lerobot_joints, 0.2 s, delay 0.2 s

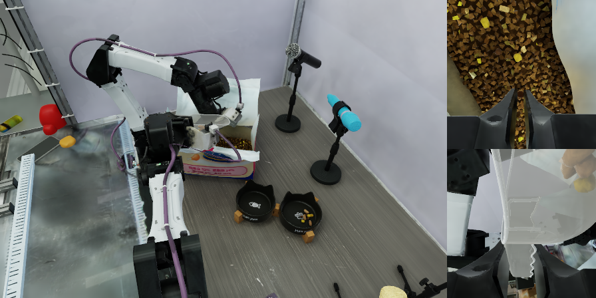R joints 81 71 53 6 20 85, 86 113 312, 47 86 -19, 4 -23 -97, 26. L joints -28 70 57 -49 9 17, 226 166 145, 31 -36 -88, -73 -68 2, 6. Camera 8 -529 843, 24 65 -72, 94 -34 0
{"right_j1.pos": 81.3, "right_j2.pos": 70.8, "right_j3.pos": 53.5, "right_j4.pos": 5.8, "right_j5.pos": 20.1, "right_j6.pos": 84.9, "right_grip.pos": 30, "left_j1.pos": -27.5, "left_j2.pos": 70.5, "left_j3.pos": 56.8, "left_j4.pos": -49.5, "left_j5.pos": 9.5, "left_j6.pos": 17.2, "left_grip.pos": 7}

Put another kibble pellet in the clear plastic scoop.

{"right_j1.pos": 81.3, "right_j2.pos": 70.8, "right_j3.pos": 53.5, "right_j4.pos": 5.8, "right_j5.pos": 20.1, "right_j6.pos": 84.9, "right_grip.pos": 0, "left_j1.pos": -27.8, "left_j2.pos": 69.5, "left_j3.pos": 57.7, "left_j4.pos": -51.0, "left_j5.pos": 9.2, "left_j6.pos": 16.8, "left_grip.pos": 0}
